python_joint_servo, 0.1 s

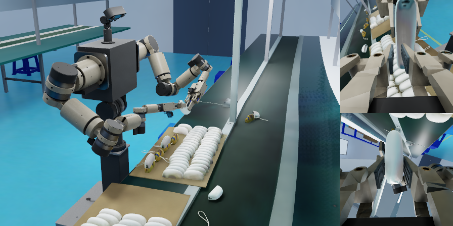R joints 155 -80 -12 94 -31 -21 80, 370 77 228, 36 92 -19, -90 29 -31, 26. L joints -120 -110 96 -101 -51 112 74, 398 103 210, -10 -87 -48, -90 29 -32, 13. Camera 948 -1674 861, -32 88 -34, 94 34 0
right.servo_j([2.708, -1.390, -0.212, 1.649, -0.536, -0.370, 1.402])
right.gripper.move(0.026)
left.servo_j([-2.099, -1.918, 1.676, -1.758, -0.897, 1.950, 1.292])
left.gripper.move(0.013)

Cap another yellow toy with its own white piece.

right.servo_j([2.708, -1.390, -0.213, 1.649, -0.535, -0.370, 1.400])
right.gripper.move(0.000)
left.servo_j([-2.120, -1.898, 1.652, -1.760, -0.925, 1.973, 1.284])
left.gripper.move(0.014)
